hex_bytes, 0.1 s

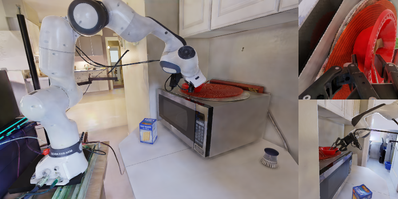R 265 187 891, 31 60 74, 24 -80 55, 34. Camera 537, -1 27 96, 100 4 0

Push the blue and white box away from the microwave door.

8277FB7068227F9816937
